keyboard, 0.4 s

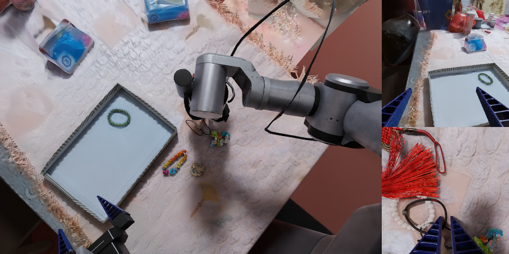R 49 848 230, 6 99 12, 90 0 -44, 15. L -234 665 -44, -62 29 73, 75 -5 66, 103. Camera 861, 0 97 22, 100 0 0

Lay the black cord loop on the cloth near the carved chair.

R> a1 r1 w1 x15
